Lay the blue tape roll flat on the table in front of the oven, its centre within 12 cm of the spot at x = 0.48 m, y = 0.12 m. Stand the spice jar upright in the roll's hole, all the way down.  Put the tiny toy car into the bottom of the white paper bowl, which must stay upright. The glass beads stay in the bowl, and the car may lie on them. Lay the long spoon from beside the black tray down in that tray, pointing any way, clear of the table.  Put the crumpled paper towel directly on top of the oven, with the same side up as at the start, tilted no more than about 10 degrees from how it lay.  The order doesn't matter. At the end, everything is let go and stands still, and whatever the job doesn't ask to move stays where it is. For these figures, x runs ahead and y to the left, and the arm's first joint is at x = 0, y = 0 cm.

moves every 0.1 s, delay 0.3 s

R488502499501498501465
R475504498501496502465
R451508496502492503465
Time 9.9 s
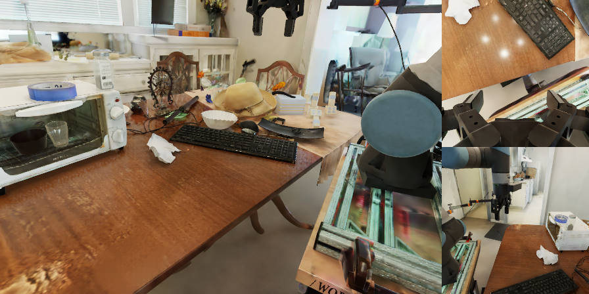C525 R532503414502600500587498549085

R431511495503489504490
R413514493504486505475
R401516492504485506490
R395517491505484506500
R391518490505483507500
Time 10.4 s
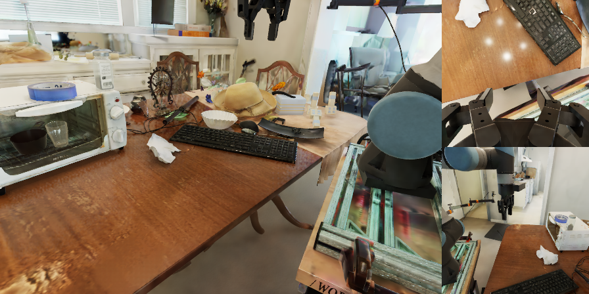C525 R522504414499600502584500554055

R390518490505483507500
R389519490505483507500
R389519490505482507500
R389519490505482506500
R389519490505482506500
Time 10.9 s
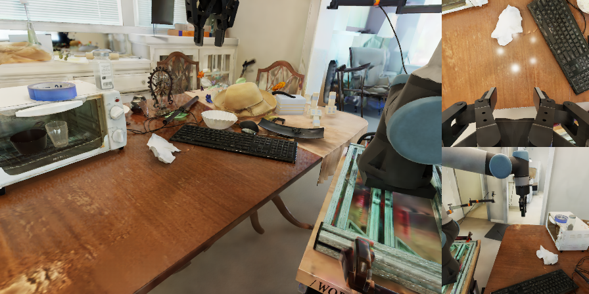C525 R491509412492599507574502567050

R389519490505482506500
R389520490505482507500
R389520490505482507500
R389520490505483507500
R389520490505483507500
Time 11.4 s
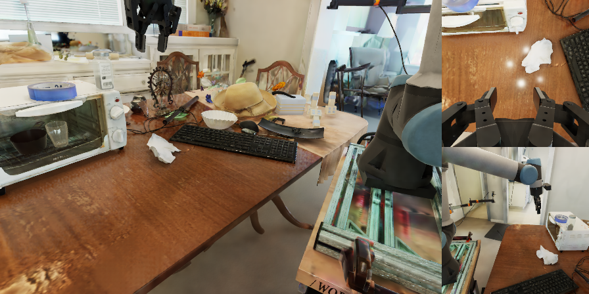C525 R458513410483598509561503579050

R389521490506482507500
R390522491506482507500
R399527492505484506500
R409533494504486505500
R432534496503490503500
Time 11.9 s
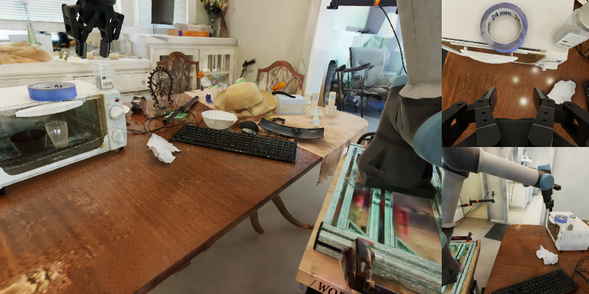C525 R424518408474596511545502589050

R451534498502494501500
R471527499501496500500
R484519499
R492513499
R496508499
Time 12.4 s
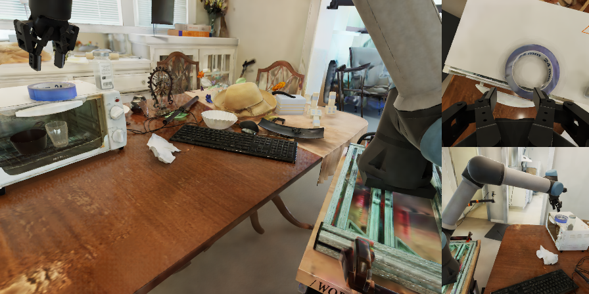C525 R400526408467594511533500594050

R498506499
R499505498
R500504499
R500503499
hold
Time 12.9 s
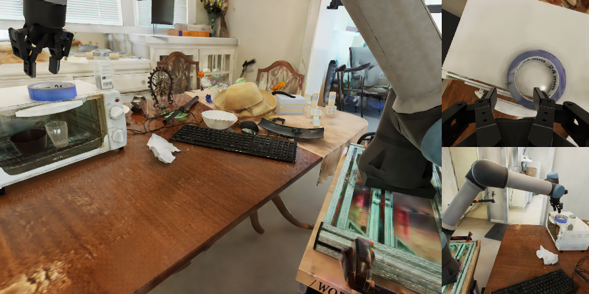C525 R397529408467594511532500595050

hold
hold
hold
hold
R492508499
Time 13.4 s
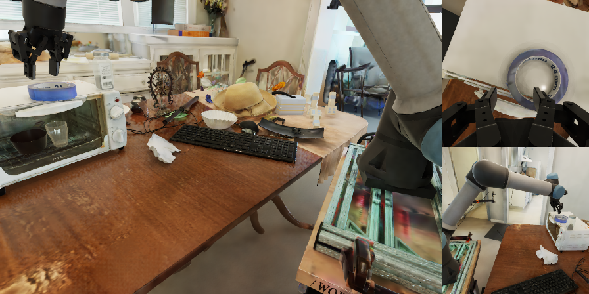C525 R396530408468594511532500595050

R485517498
R481526499
R479532500
R483531502
R486527502
R491519502500501501460
R495512502500501501460
R497506502500501501460
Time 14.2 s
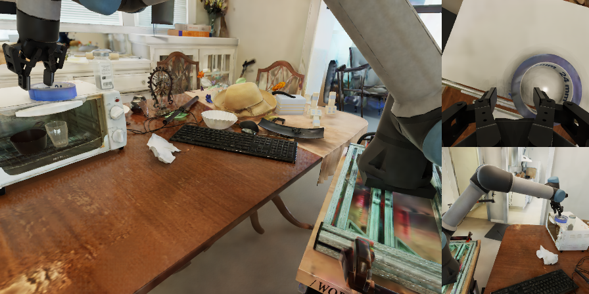C525 R391537407468594511532500595050

R499503501
R500502501500500500460
R500502501500500500475
R500502501500500499484
R501502501500500499484
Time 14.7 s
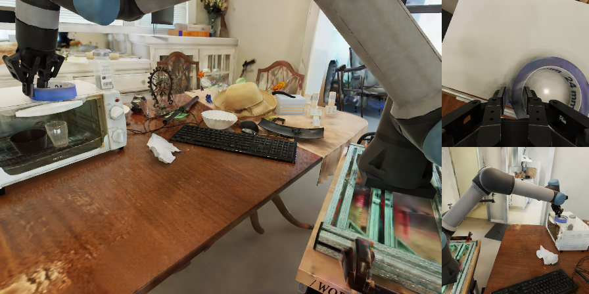C525 R390541408467594511532500595021

R501502501500500499484
R501502501
R501502501
R501502501
R501502501
R501502501
R501502501
R501502501
R501502501
R501502501
R501502501
R501502501
R501502501
R504490500
R507478499
R526467495
R544456491
R567463486500499501490
R585474483501498501490
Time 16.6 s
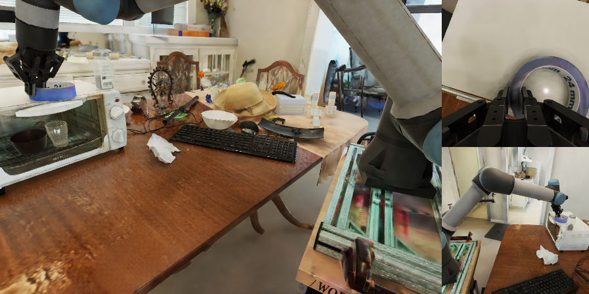C525 R390540407468594511532500595016

R595491481
R601505479501497501490
R601520479500497501490
R599532479500497501490
R596542480500497501490
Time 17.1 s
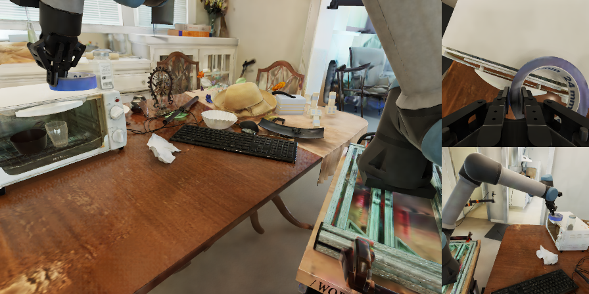C525 R410533403468594511531500595016

R592550481500497501490
R589556482500497501490
R586561482500497501490
R584564483500497501490
R582565483501497501490
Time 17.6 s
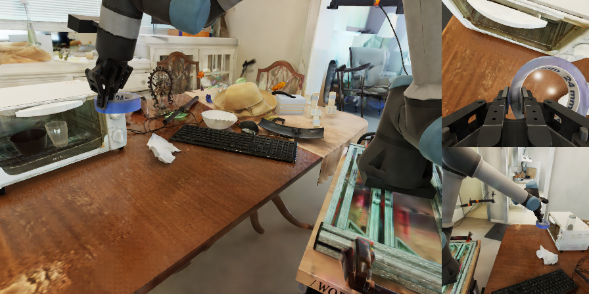C525 R439545396468594509528500596016

R579569484501497501490
R575571484501497501490
R563571487
R552571489
R537559493
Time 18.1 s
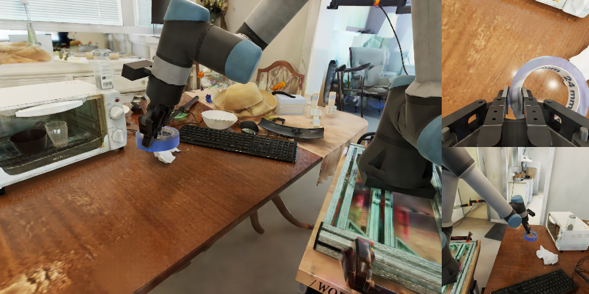C525 R464566390467594509525500597016

R525548495
R515536497
R508527499
R504518500
R501511500
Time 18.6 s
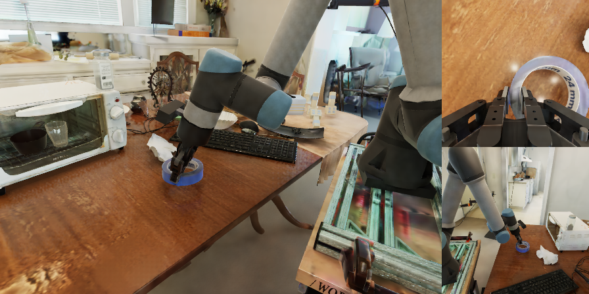C525 R478585387467594509524500597016

R500505501500500501529
R499502501500500501529
R499500501500500501529
R499499501500500500529
R500499501500500500524
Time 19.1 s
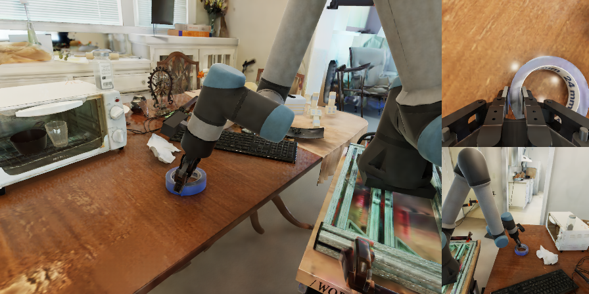C525 R480591386467594509524500597016

R500499500500500500509
hold
hold
hold
hold
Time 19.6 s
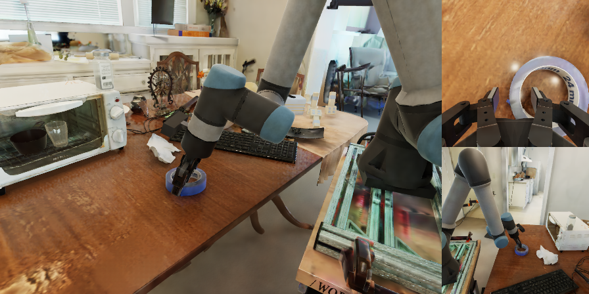C525 R480591387466594509524500597045

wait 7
R504489499
R508478498
R506464504500507500515
R503454509500513500515
R492457520501524501515
R482463528502534502515
R472470535503541502506
R465475539503545503500
R461478541503547503500
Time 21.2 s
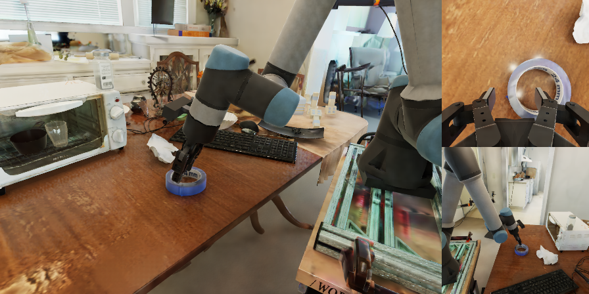C525 R480581388467594512533500594057

R460480542503548503500
R460482543503549503500
R461484542503549502500
R463487541503549502500
R466490539503549502500
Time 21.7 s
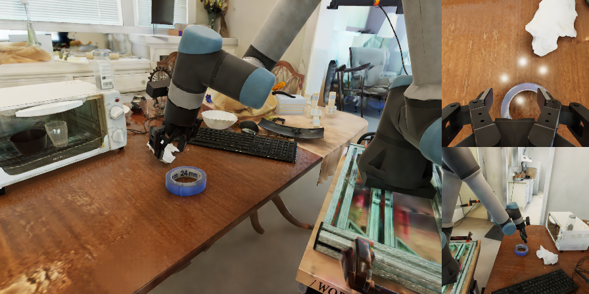C525 R471573400474592528572499570060

R468497538503542502500
R470503538502536501500
R477511533502524501500
R483517528501515500500
R490516519501508500500
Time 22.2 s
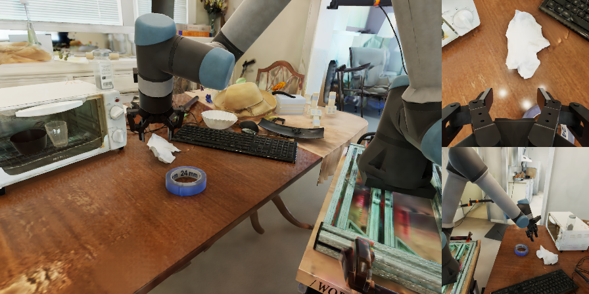C525 R460569412489591540596500527060

R494513513501504500500
R497509508
R498506505
R499504503
R499504503
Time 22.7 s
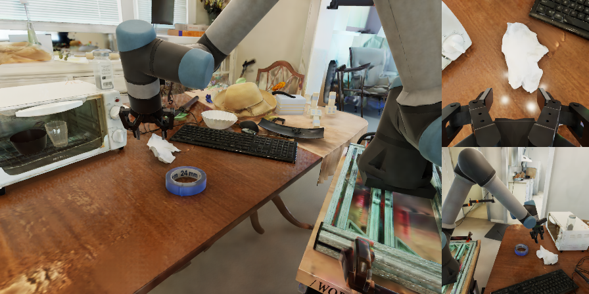C525 R456572419495591542599500511060

R500503502
R500502502
hold
hold
hold
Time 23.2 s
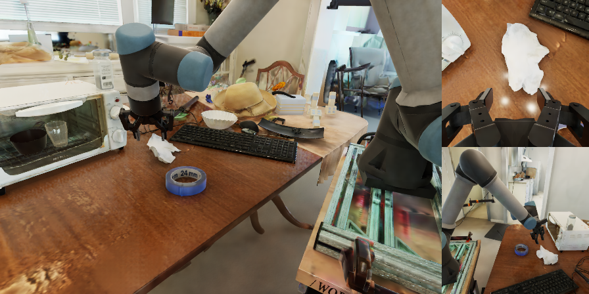C525 R455573420496590543599500510060

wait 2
R500509504
R500519508
R500527512
R500532514
R500531513
R501527511
R501520507499500499460
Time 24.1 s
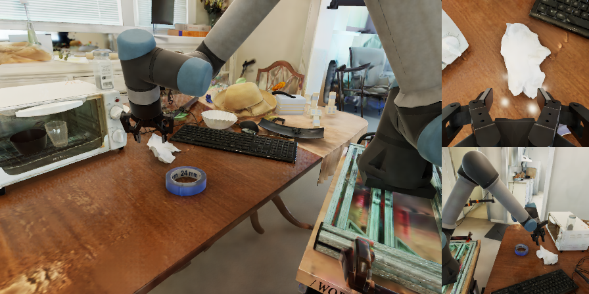C525 R455577422496590543600500510060

R501513504499500499460
R501508502499500499460
R500504501
R500502500499500500460
R500501500500500500464
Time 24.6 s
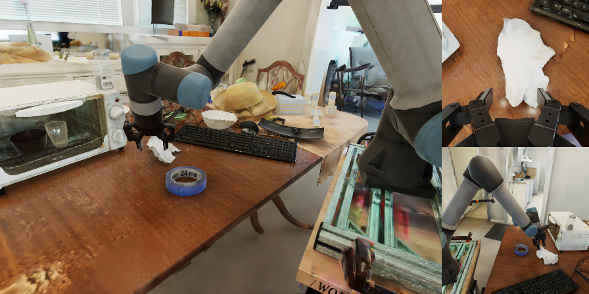C525 R455584425496590543600500510055

R501501499500500500473
R501501499500500500475
R501501499500500500475
R501501499500500500475
hold
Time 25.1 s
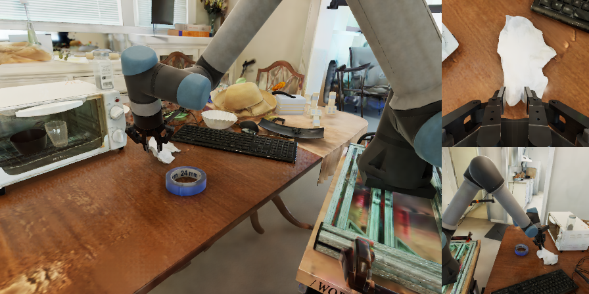C525 R455584425496591542600500510025

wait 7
R504488497
R507476495
R513451491
R517429487
R520410485
R523398483
R522391480
R520388478
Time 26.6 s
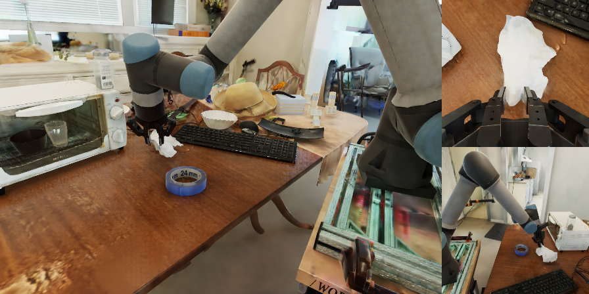C525 R458575424496591542600499510025

R507391474500496500490
R495395471500491501490
R477410469500479501490
R462424467500468501490
R445443466500459501490
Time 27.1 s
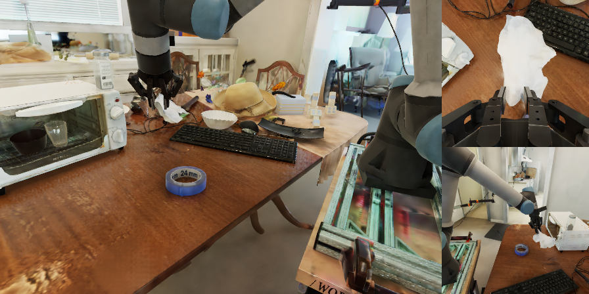C525 R463545418496591542599499511024

R431458465501454501490
R422470468501451501490
R416479472501449501490
R413486481500448501490
R412490489500448501490
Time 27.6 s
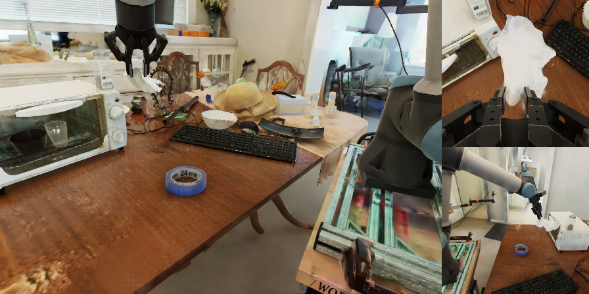C525 R450525409483591538591500542024

R411494505500448501490
R412496519500448501490
R414499534500448501490
R416501545500449501490
R424508547500454501490
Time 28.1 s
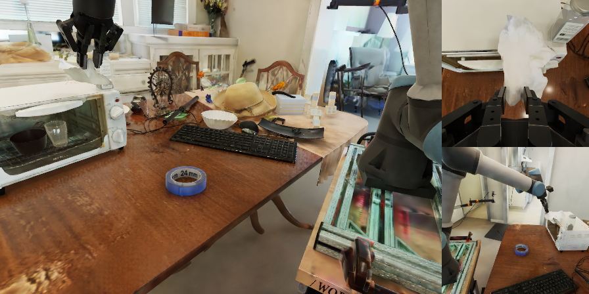C525 R424522404466591523557500582024

R430515545500460501490
R446522533500471501490
R459528522500482501490
R474528512500490501490
R484526506500495501490
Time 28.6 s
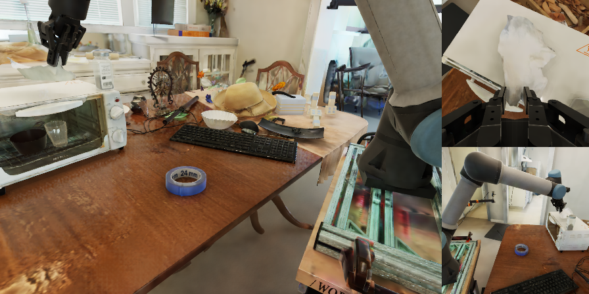C525 R400524416459591504510500599024

R492518503
R496510501
R498504501501500500531
R499502501501500500531
R499501500501500500531
